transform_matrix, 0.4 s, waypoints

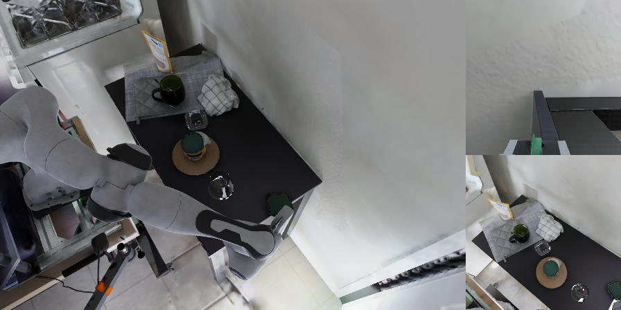R 608 -515 12, 94 29 -15, -15 -4 -99, 6. Camera 236 -742 1097, 26 43 -87, 85 -53 0
matrix: 0.295 -0.147 0.944 0.608 -0.955 -0.044 0.292 -0.515 -0.002 -0.988 -0.153 0.012; gripper: 0.006

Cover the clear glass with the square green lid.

matrix: 0.573 -0.169 0.802 0.606 -0.820 -0.114 0.561 -0.501 -0.003 -0.979 -0.204 0.129; gripper: 0.001
